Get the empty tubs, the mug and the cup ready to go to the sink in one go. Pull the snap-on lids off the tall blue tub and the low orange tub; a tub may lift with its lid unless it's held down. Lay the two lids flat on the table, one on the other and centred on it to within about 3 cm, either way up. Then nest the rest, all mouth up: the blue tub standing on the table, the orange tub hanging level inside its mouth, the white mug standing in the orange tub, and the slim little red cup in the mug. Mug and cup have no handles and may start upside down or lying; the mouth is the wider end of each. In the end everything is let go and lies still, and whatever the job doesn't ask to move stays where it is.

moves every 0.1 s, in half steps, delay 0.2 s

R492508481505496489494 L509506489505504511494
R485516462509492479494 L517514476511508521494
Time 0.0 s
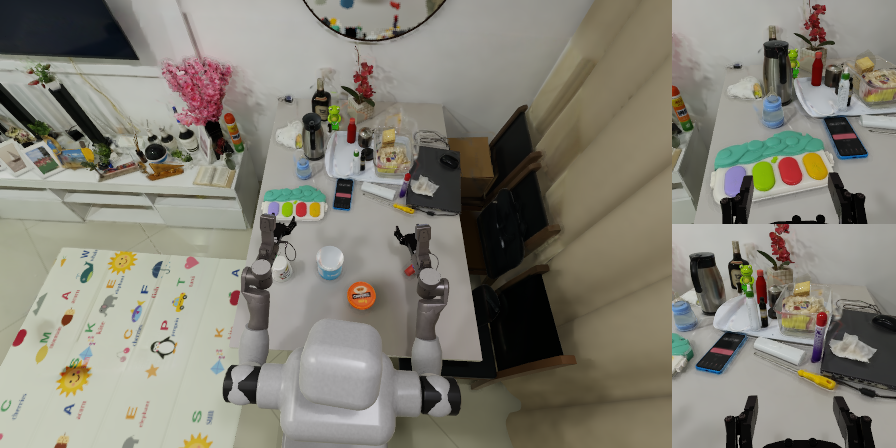C560 R569777412489529595599501512070e576800277 L454771419519523595598499481071e432800287

R471534433512484464486 L531530456516512534486
R463542416514480454489 L537536445522516544489
R458548403516480450481 L545546438522518548482
R457548397518480449486 L544546436524518549487
R455550395516478448480 L546548434524520549481
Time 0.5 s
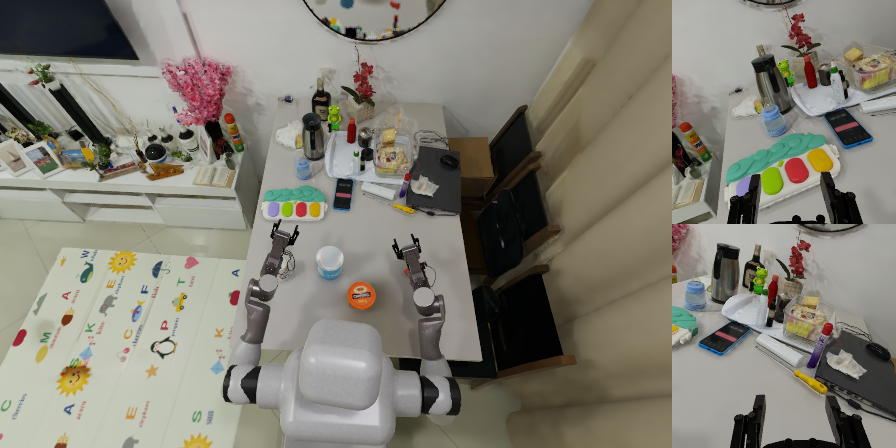C560 R564780399486519597594471520054e584798261 L459774411522513597592529475054e422799277

R455550395516478448487 L546550436522520550487
R455548397516478450481 L544548436523518552482
R455552397516478450487 L544546436524518549488
R457554397516478450486 L544548436522518550485
R457558399514478450492 L542550436522518550490
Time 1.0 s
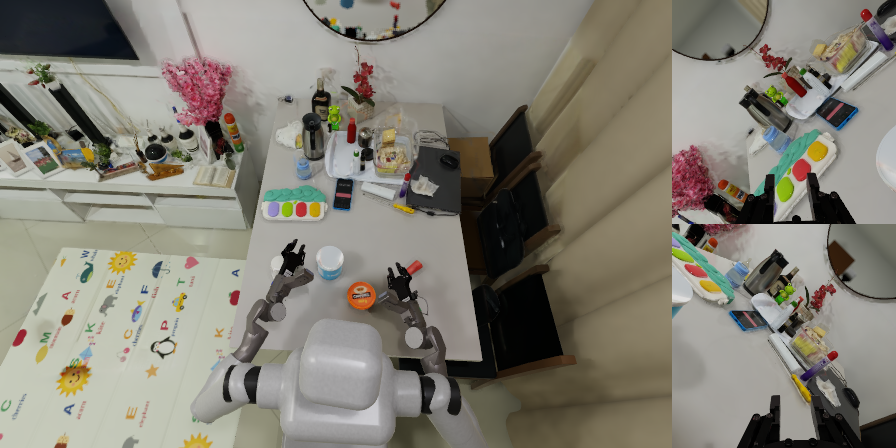C560 R552789372474508596560424523022e599782234 L471784394535501594561576477024e405790264

R459562400516478450496 L542546436524518549494
R460564402516478450500 L542548436524518549500
R465568410514480452500 L541544440522518546500
R468564419515482456500 L537542443520516544500
R476552440510488467500 L527532458514512532500
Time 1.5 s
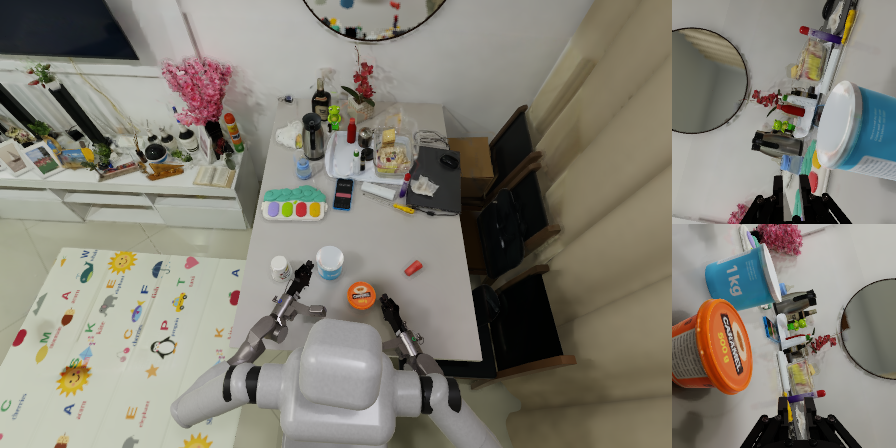C560 R542802349460506591515402513015e607767225 L482793379549498587518598492015e396782262

R484540456505490477500 L518524469509508521500
R493520477503494490500 L508512487505504511500
R499510492 L501506496
hold
hold
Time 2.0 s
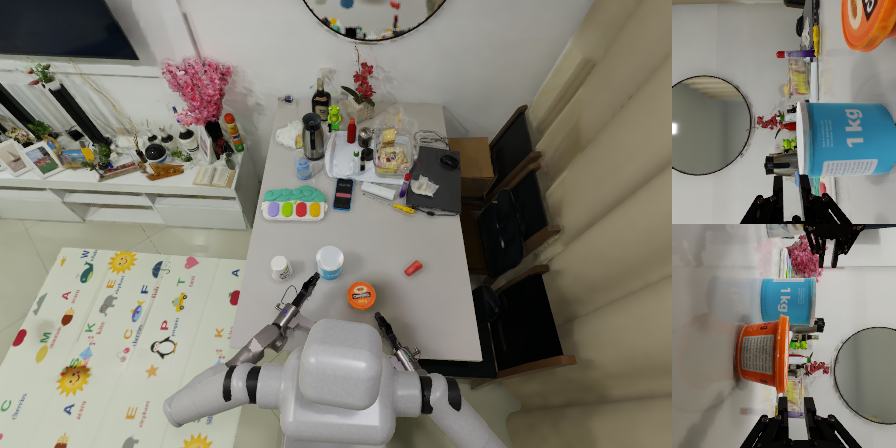C560 R539810339454509589496400508015e609764225 L486798372555500584500600500015e393780263

hold
R492506517 L504512514
R486510536 L507524527
R482504547 L515520536
R480500547 L519508538
R482496534 L518500530
R487496526 L515498520
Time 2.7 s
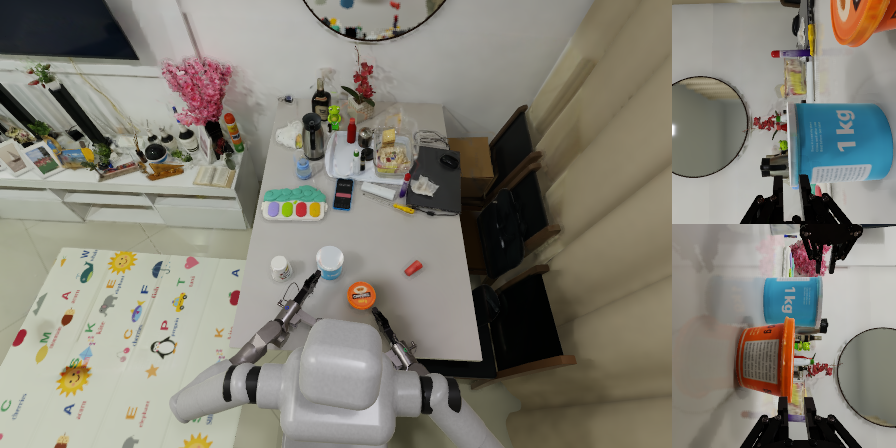C560 R536812347455510589496400509015e607770228 L488802378555501584500600499015e396783266

R492498513500500500494 L509500511500500500494
R495498509500500500494 L507500507500500500494
R497498504500500500494 L505500505500500500494
R497498504 L504498503
R497500504500500500493 L504498503500500500494
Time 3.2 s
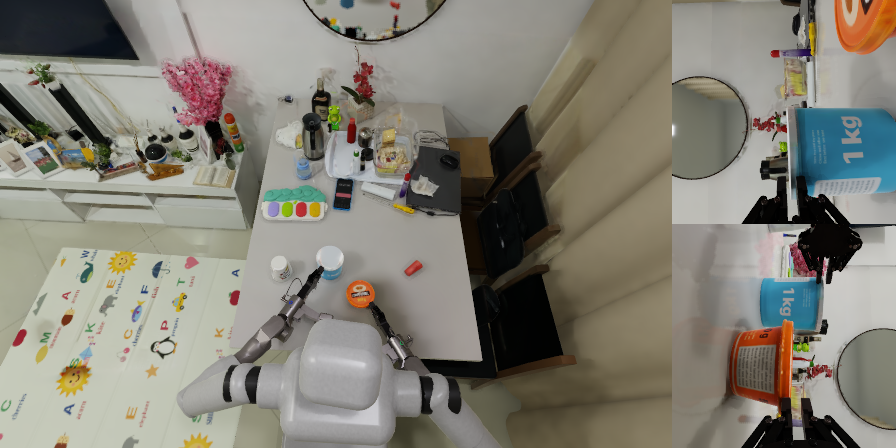C560 R534811350455509589496400508007e606774230 L490802381555500584500600500006e398786269

R499500504 L505498505
L504498503
hold
hold
hold
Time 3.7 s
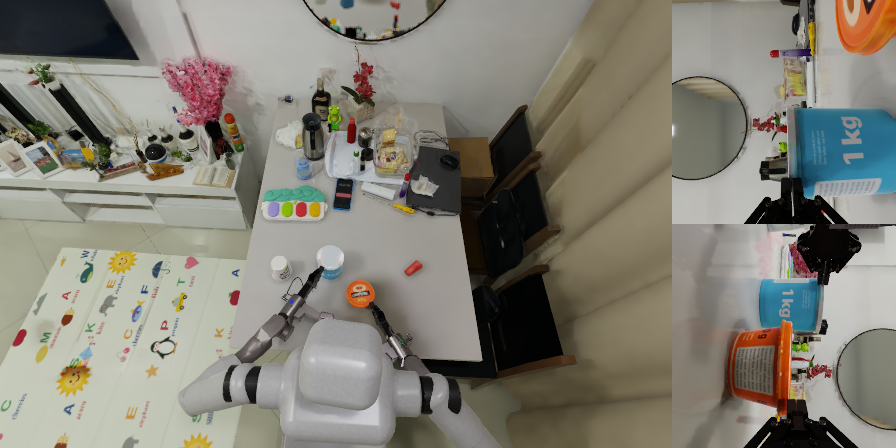C560 R534811351455509589496400508000e606773229 L490802382555501584500600499002e399786269

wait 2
R513500474500500500514 L500488500
R526500448500500500509 L500480500
R531504438500500500512 L500466500
R529504442498500500505 L498458502
R518504466 L498476500
R506502487 L498490500
hold
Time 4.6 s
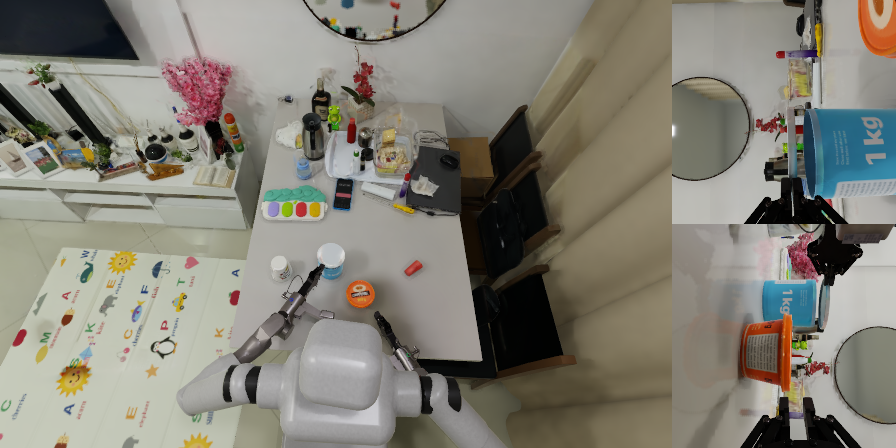C560 R539812339454509588496400509013e610765226 L491796382555500584500600500002e398785270

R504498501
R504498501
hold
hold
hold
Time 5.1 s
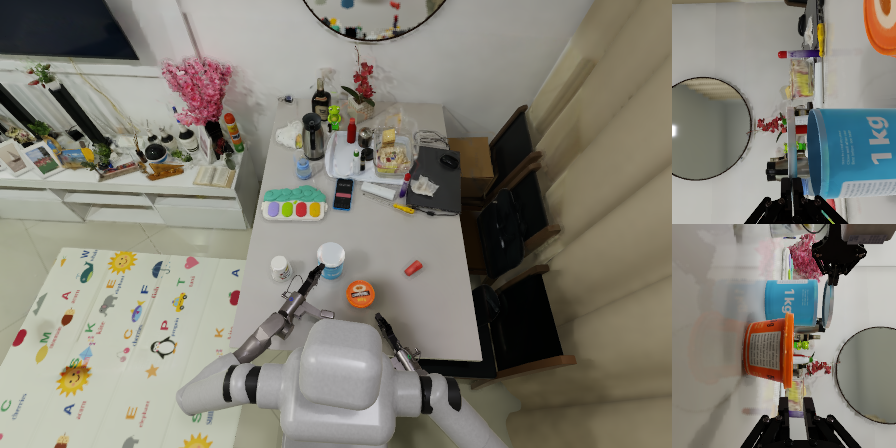C560 R539811339454509589496400508013e609765226 L491795382555500584500600500002e395782269

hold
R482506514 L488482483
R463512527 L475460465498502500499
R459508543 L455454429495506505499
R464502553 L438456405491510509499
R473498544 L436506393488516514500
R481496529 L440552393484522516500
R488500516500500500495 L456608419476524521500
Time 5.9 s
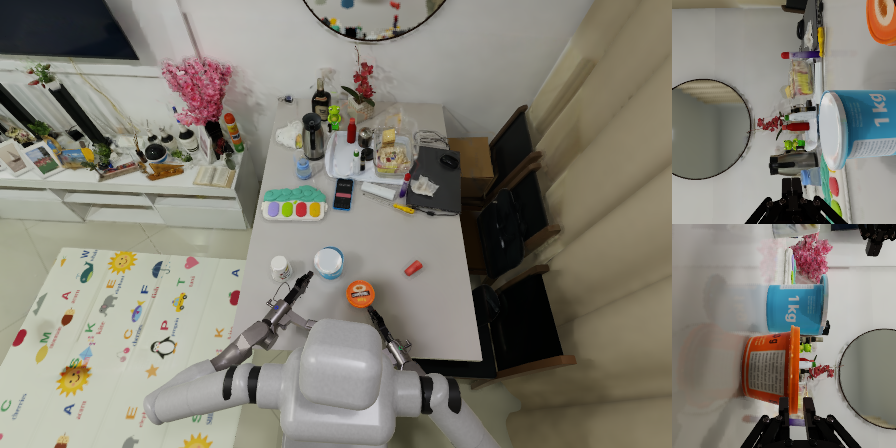C560 R532813348455509589496400508013e605773229 L478786365559506580496600496000e382763265

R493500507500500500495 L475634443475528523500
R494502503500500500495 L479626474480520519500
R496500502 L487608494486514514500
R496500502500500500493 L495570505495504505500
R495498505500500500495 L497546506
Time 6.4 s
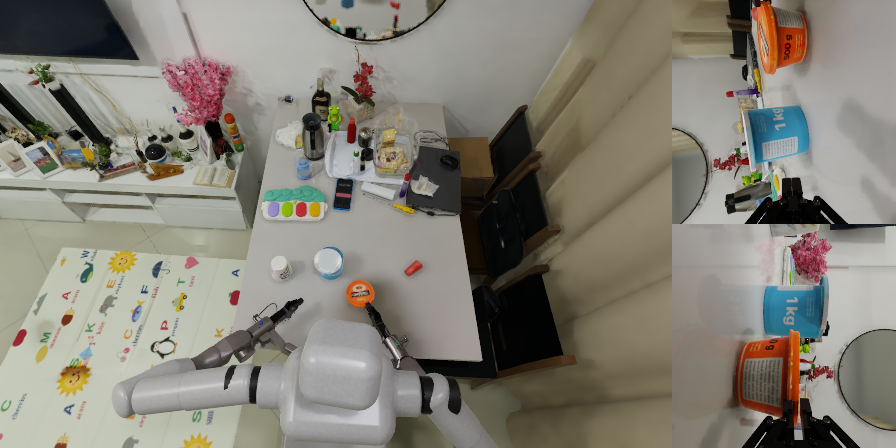C560 R531814350455509589496400508005e603776231 L472814352571530563478595480000e375747267

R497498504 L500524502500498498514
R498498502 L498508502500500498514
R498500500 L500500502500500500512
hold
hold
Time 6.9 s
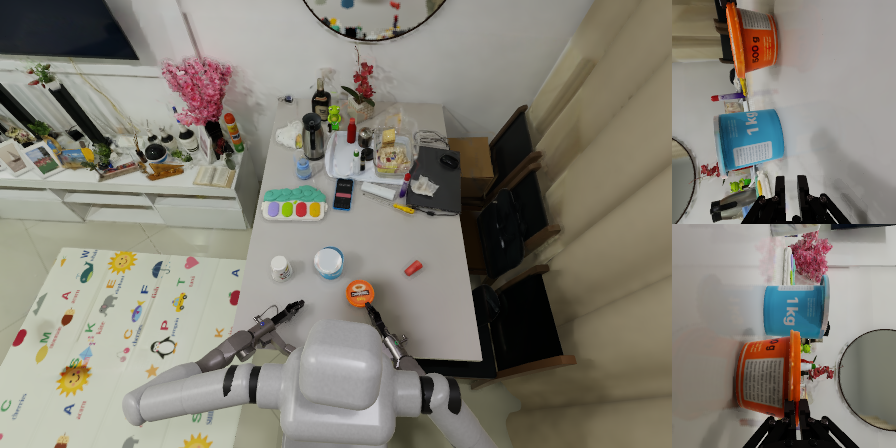C560 R530813351455510589496400509004e603777231 L471820353571530564478595480012e378755264

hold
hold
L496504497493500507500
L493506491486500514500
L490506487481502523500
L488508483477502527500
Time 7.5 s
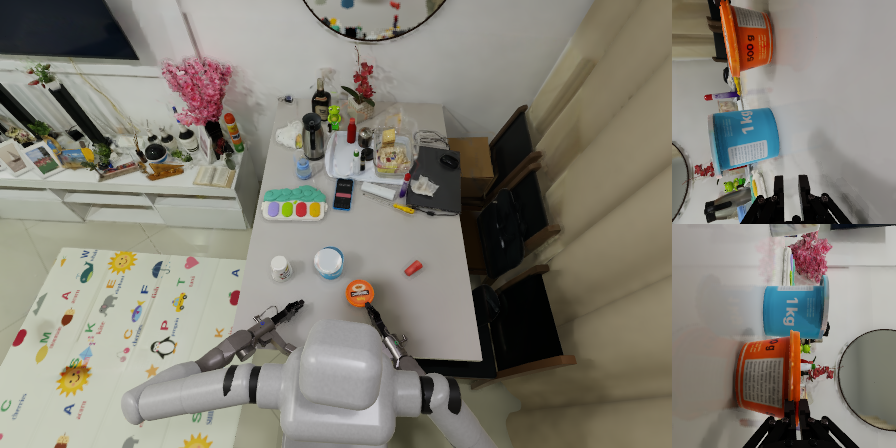C560 R530813351455509589496400508004e603777231 L470821353569537563473593475014e376751266

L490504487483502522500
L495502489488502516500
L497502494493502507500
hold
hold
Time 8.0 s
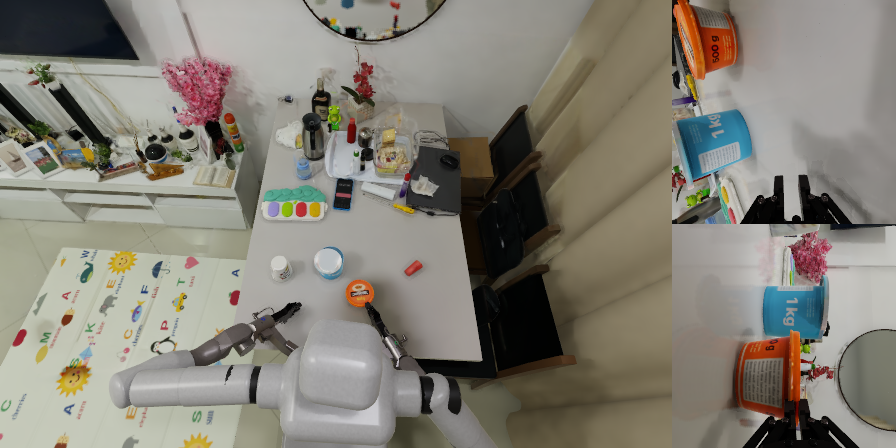C560 R530813351455509589496400508004e603777231 L468823350562555556459583462014e374740272

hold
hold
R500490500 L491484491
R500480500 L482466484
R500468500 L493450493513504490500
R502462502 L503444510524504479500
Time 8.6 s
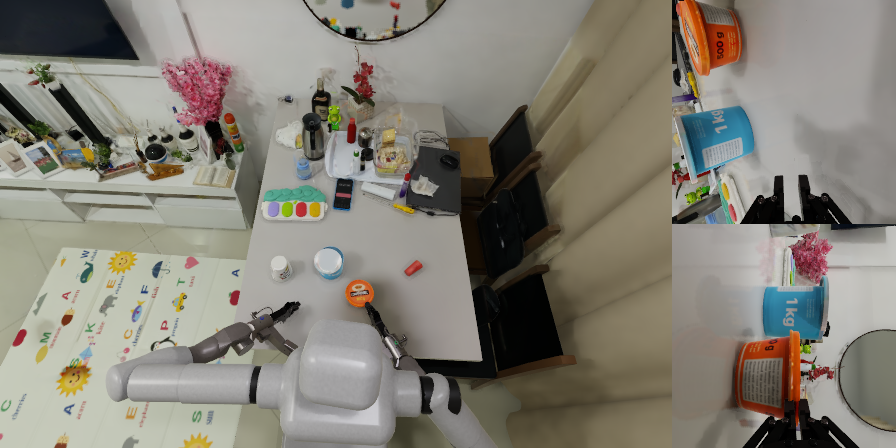C560 R530812351455510589496400509004e603777231 L466818350562554557461584462014e373737274

R504478500 L520452548530498468500
R504492500 L536458578533498462500
R504502500 L532460597535492457500
R504500501 L535458600535490459500e573686457
R504500501 L531468571525494471500
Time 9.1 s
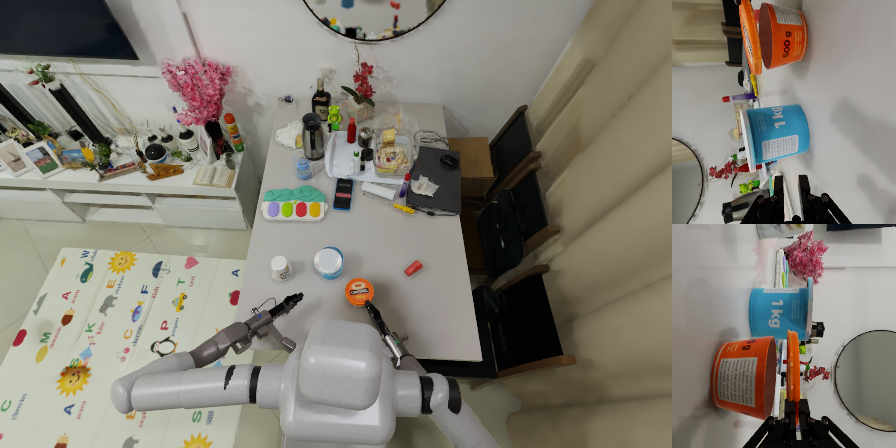C560 R530807351455509589496400508004e605775230 L472808358573525564481597484014e375746269

R504500501 L522474548516498480500
L509486523509500491500
L503496508
hold
hold
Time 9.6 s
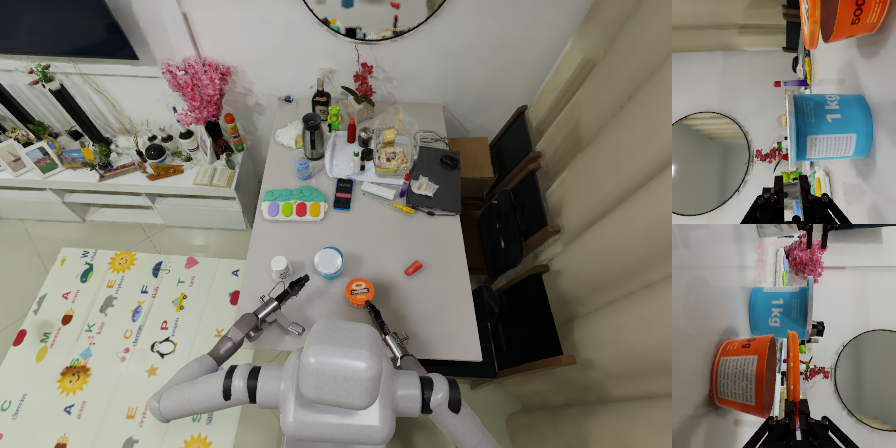C560 R530807351455509589496400508004e605775230 L477802372573501568499600500014e386772266

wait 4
R506474497500498500497 L516500514
R514448496500496498497 L530500529
R471440494498486496497 L537496536
R426448489495478495497 L537496536
R390488492493468493497 L530496527
R377528497491460491497 L521498520
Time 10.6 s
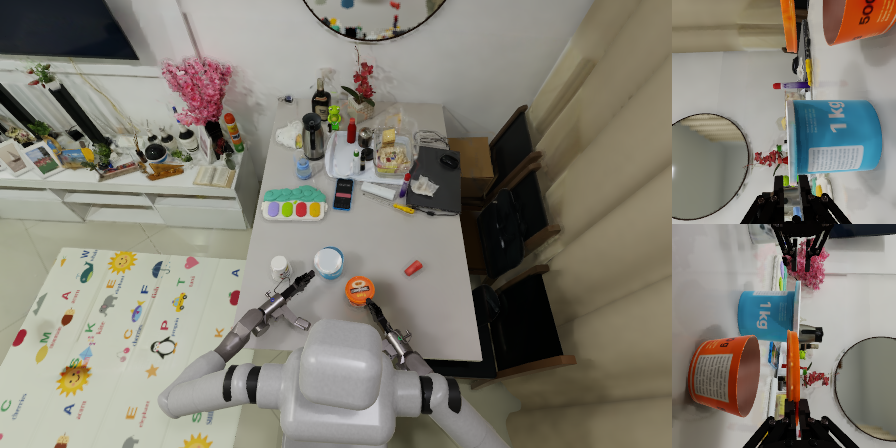C560 R527799350450513586493401511004e609772233 L482802377573500568500600500014e390777268

R380554505489454489497 L509500511500500500495
R386560508488450487497 L505500507500500500495
R419560512493460489497 L502502504500500500495
R447554513495474495497 L504502503
R477548507498488496497 L504500503498500500494
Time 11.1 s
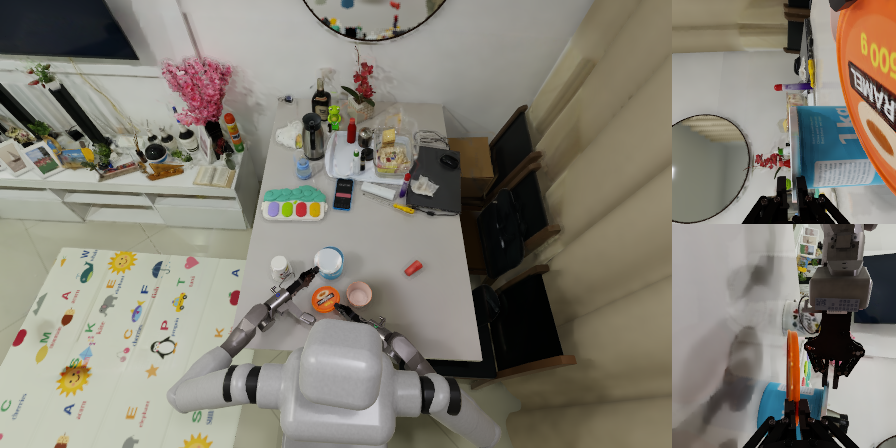C560 R497812348423529557477404517004e605785250 L486801380573500568500600500007e393781272

R490538503 L504500503498500500495
R496520500500498500514
R496506499500498502511
R496498499500498502508
R496500499
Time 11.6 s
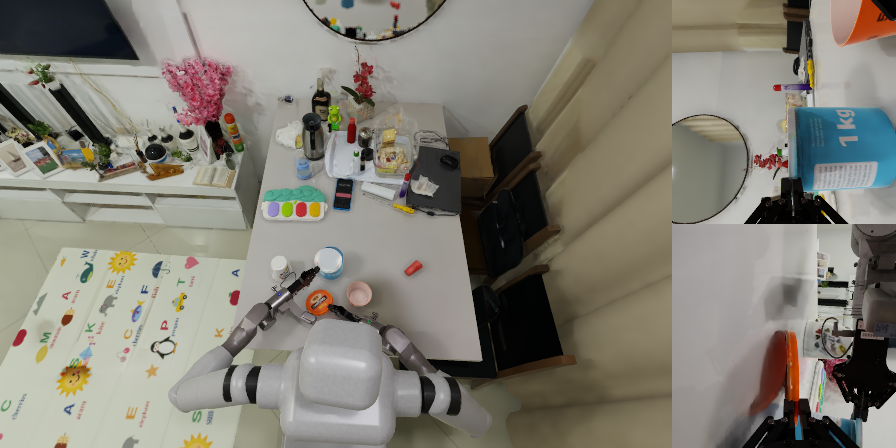C560 R495820349420530552474405517013e602789256 L487802381573500568500600500002e394782272

hold
hold
R501502496495500493500
R507506493490500483500
R513502492485500476500
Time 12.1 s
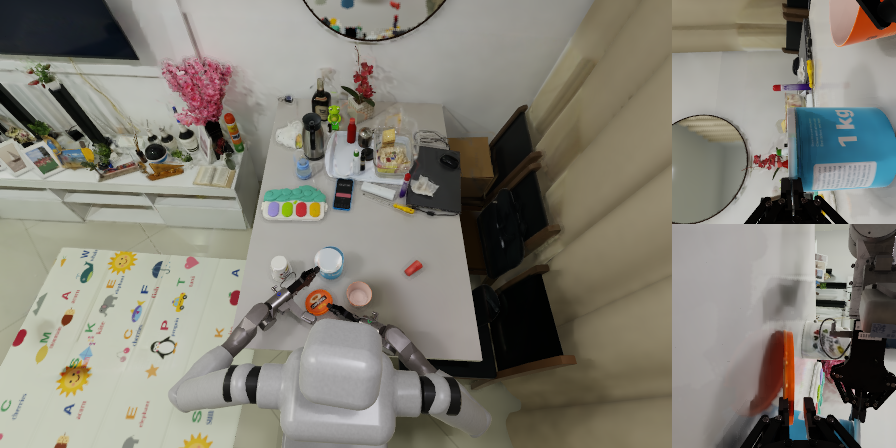C560 R495821349421534551472406519014e602789257 L487802381573501568500600499002e394782272

R517504492482500472500
R514496498489500477500
R510496501492500483500
R502496502497500492500
R498494502
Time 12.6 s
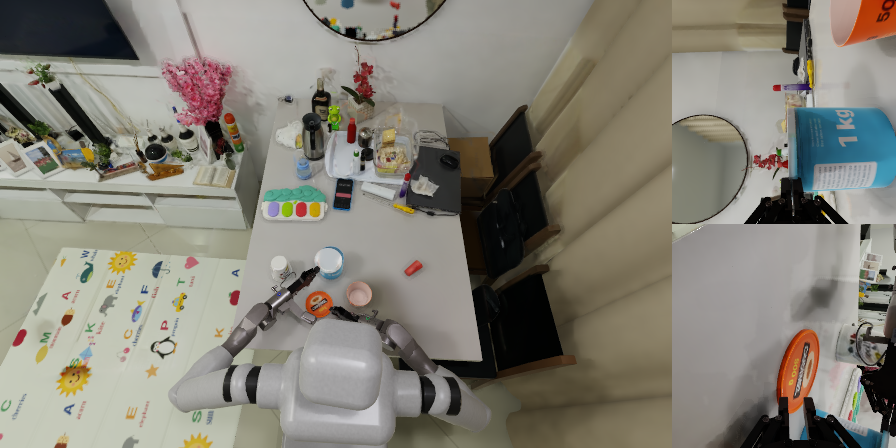C560 R498823346430555545454416530014e603789259 L487802381573501568500600499002e394782272

hold
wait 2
R509478493498502502500 L500490500
R521460487 L500480500
R529462488481510506505 L498470500
R529468490463518511505 L496468500
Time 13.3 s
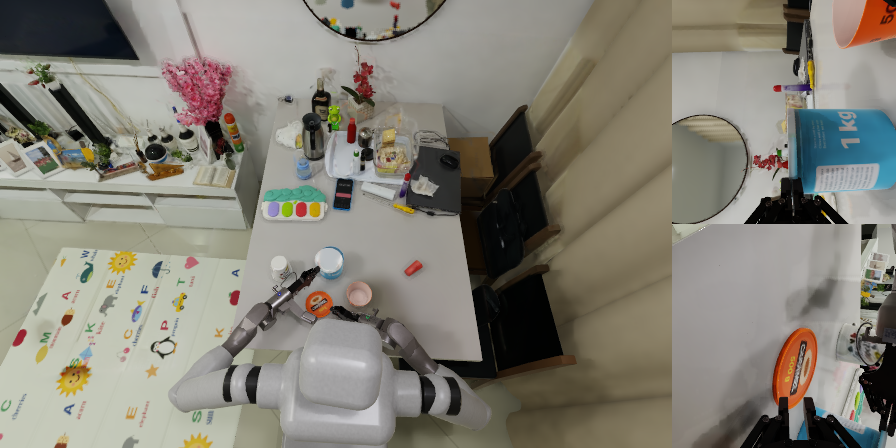C560 R500819345430556545454417531014e603789260 L487800381573500568500600499002e393781272

R534468500453522514508 L496480500
R537468503452524516505 L498494498
R544470513454526516508 L498504498
R544472513452526518505 L498504498
R544474517452526518506 L496504500
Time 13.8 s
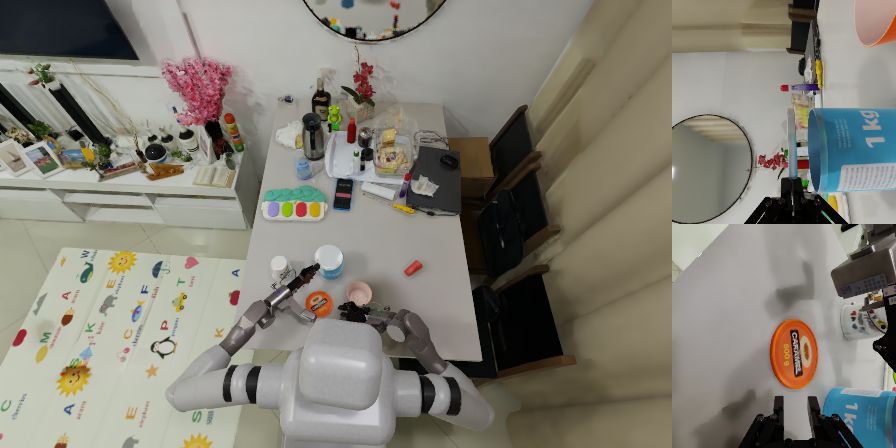C560 R508812343430564532473435571024e605787261 L487795381573500568500600500002e392780272

R547476518452524516500e518488528 L496504500
R544478517454524516500e530480531
R549482518457522511500
R534486512469516508500
R524486511479512507500e526476517
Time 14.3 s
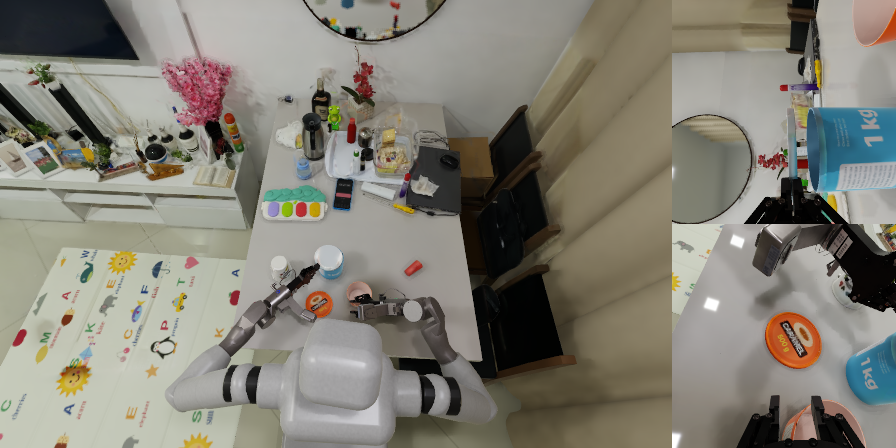C560 R518806345425564518499471596029e608786265 L487795381573500568500600499002e392780272

R511492505488506503500e526476511
R511504505
hold
hold
hold
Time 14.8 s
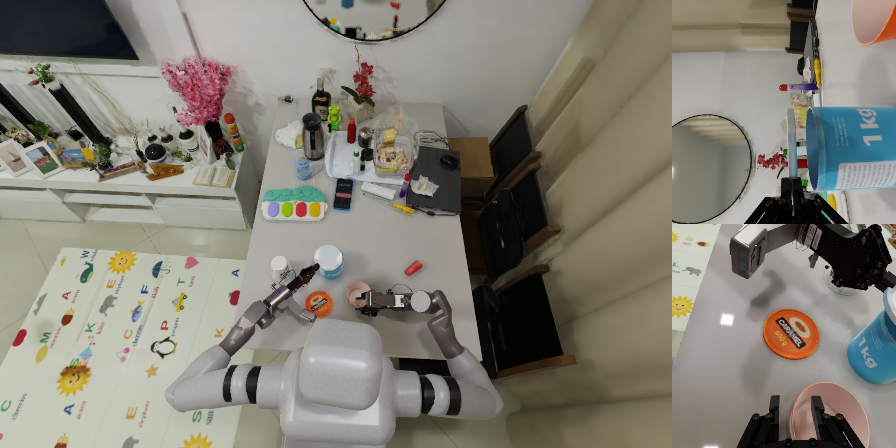C560 R521804346424563516505480598029e611783267 L487796381573500568500600499002e391778271

R502518504 L496480482
R503536508 L490462467500502502499
R501548508e512488500 L481464430497508506499
R499550508e514486502 L471476401493510511499
R503542506 L470520389488516516499
R500530504 L472560391484522520499
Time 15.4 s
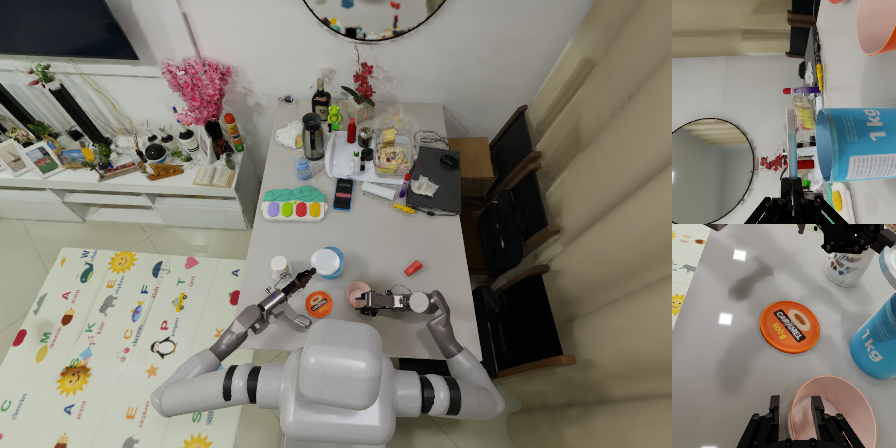C560 R521811348424563517505480598029e611783267 L483790372575503566497600498002e385770268

R498514502500500502471 L475596414481524525499
R498504500500500502471 L483612432479526527499
R498500500500500500482e513488504 L488602465484518520499
Re515486506 L493584491491512511499
L499556504497504504499
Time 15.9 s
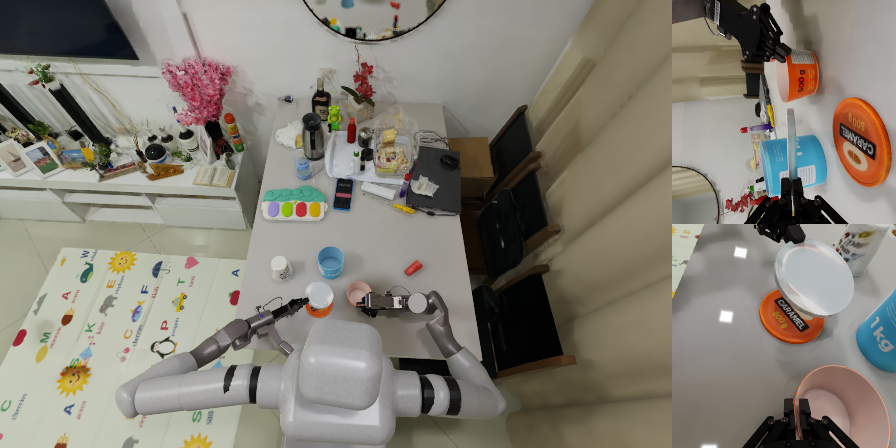C560 R522816349424563517505481598005e612782268 L477810349584528546475596487002e376750267

L499540506
L502518504500500498514
L502504502500500498513
L502498504502498500510
L502498502
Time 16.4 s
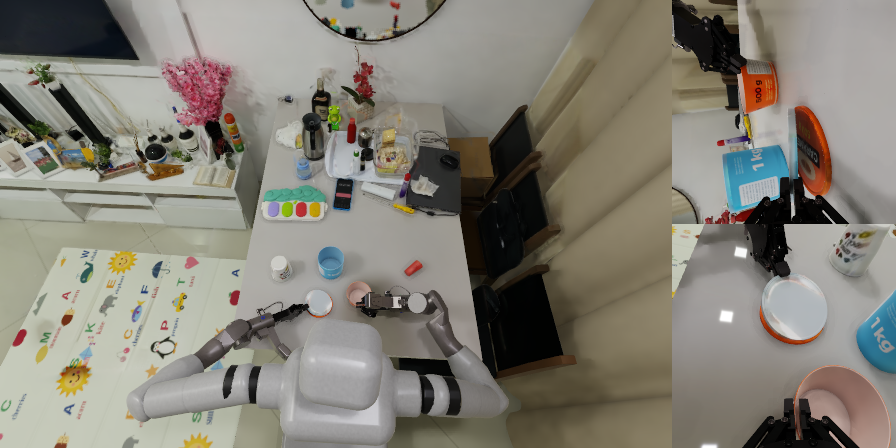C560 R522817349424563516505480598005e613781268 L477819349584531544473595485008e379758266

hold
hold
hold
L496502497495500507500
L491506495490500517500
L485508494487502526500
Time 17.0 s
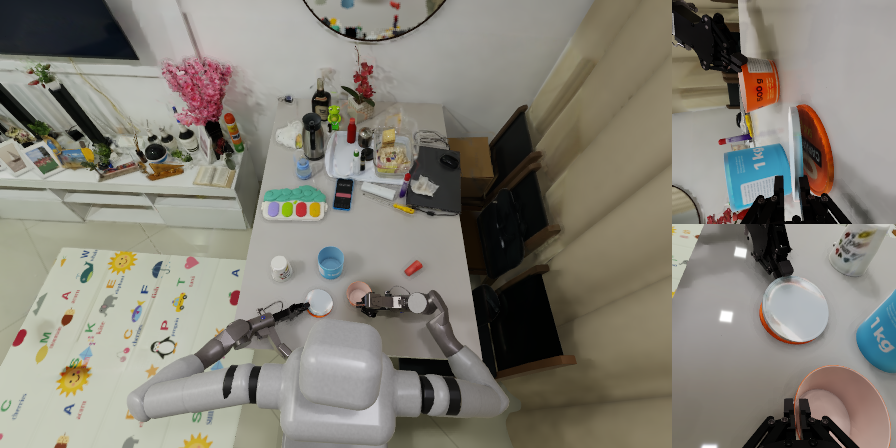C560 R522817349424563516505480598005e614780268 L477820349583532545472595484013e378756267

L485508490484502530500
Re508490503 L487504492487502528500
Re510490503 L491500493492502519500
L496500497497500508500
hold
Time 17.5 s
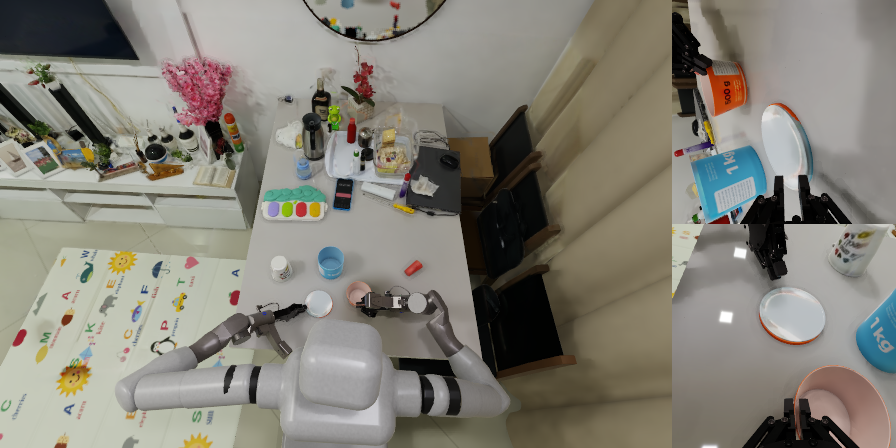C560 R522817349425564516505481598005e614780269 L473822348574555539452583474013e375746271

hold
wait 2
R500476500 L487482496
R500452500 L476462489500498498500
R493420511 L474462487490488487511
R488402520 L476474485481478476511
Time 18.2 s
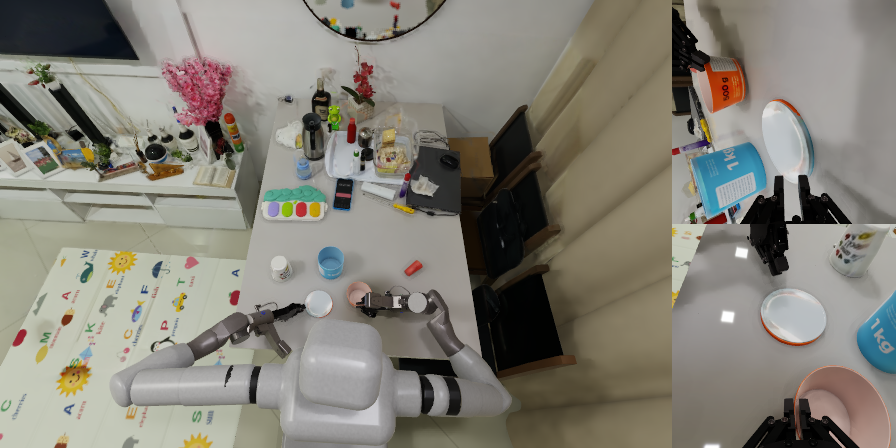C560 R521813348424564516505482598005e614779272 L471817348574553541454585473013e374737276

R469388540 L471478498478470468518
R453386558e483488609 L469472512477466465512
R436394572506498503496e472480629 L469472524477464463517
R436406583 L469474528477464463511
R424424588 L470478532477462463516
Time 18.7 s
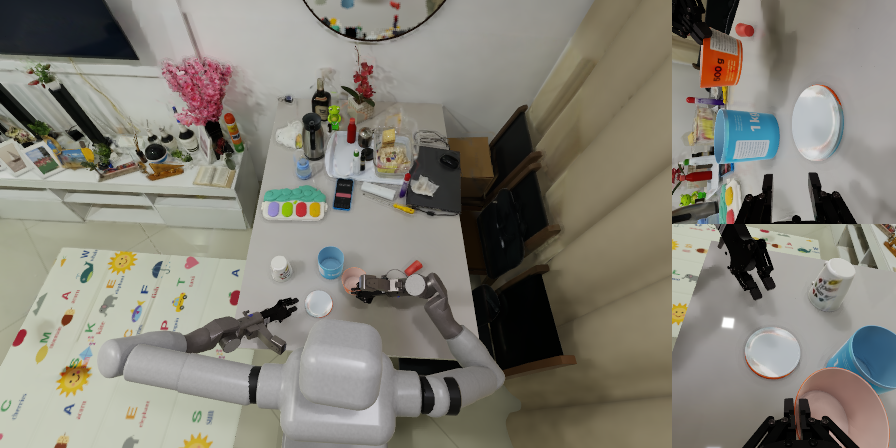C560 R514791356424564516505482598004e612777286 L465809349576541551487586451035e375720286

R417440593 L472478536477462461510
R424490582e444470588 L474480537479462460514
R434530571e455480558 L473482540479462460510
R467554540 L475486539479464460514
R486550514 L477486539479464460509
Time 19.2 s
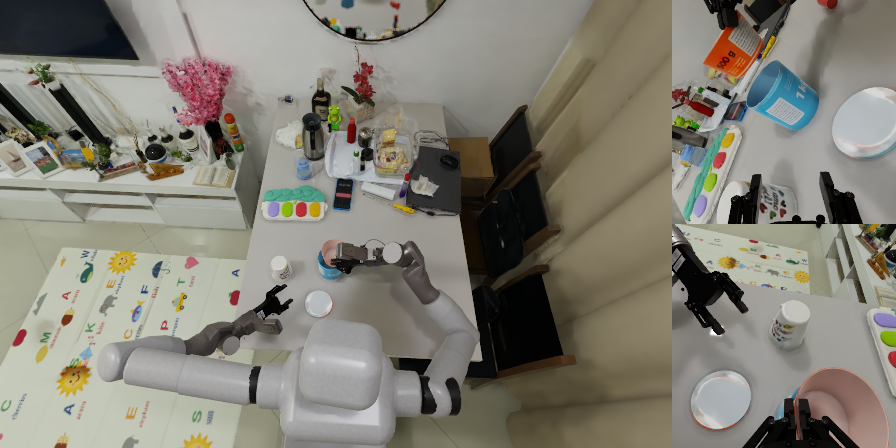C560 R496781377424563517505480598004e599773312 L458803358567528569536569437057e374722284

R498530502 L477486541479464460507
R498514498 L479486541479464458500
L477490541479464458500
Re507490505 L477492541481464460500
Re509488505 L479496541481464462500
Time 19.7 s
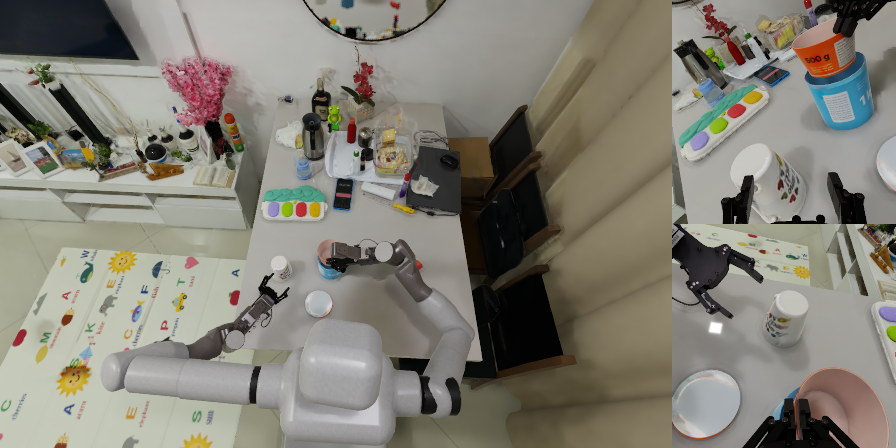C560 R494789381424563516505480598004e596773313 L450802369547524585579531448070e373731279

R502498504 L481500539481466464500
R500496502 L487498528488476471500
L491496521494484481500
L495498511497492490500
L501496506
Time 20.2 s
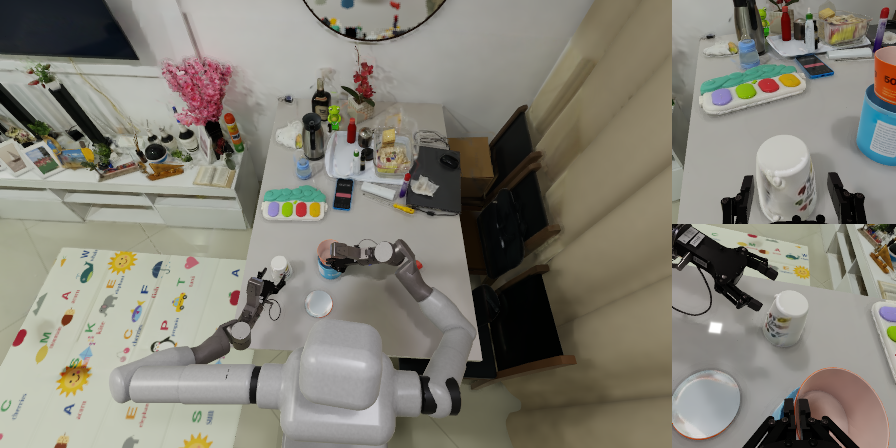C560 R493789381424563516505480598004e597772314 L444803377531526592595501468070e373740275

L500496502
hold
hold
hold
hold
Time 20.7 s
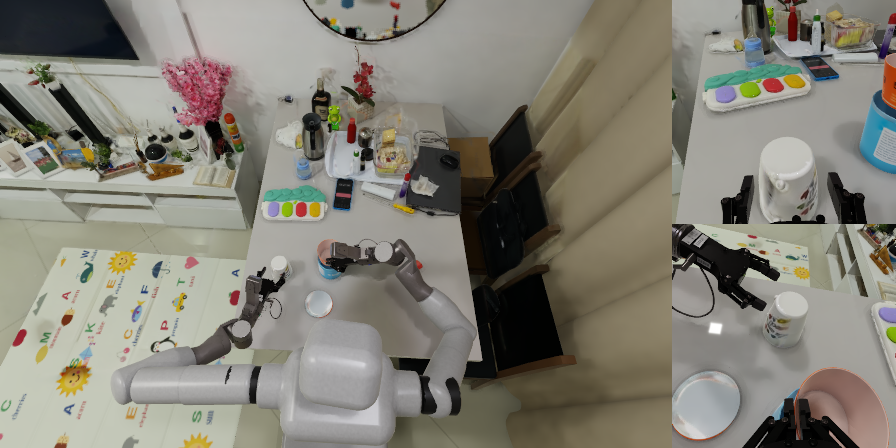C560 R493788381424563516505480598004e597772313 L444802377530526592595500469070e374744274

R504526501500500498496 L504504520
R508550503501500496496 L509510537
R508564501 L508512549
R504560498 L510512551
R502546498 L509510541
R502536498 L506506532
R500520498498502500514 L504504518500500500460
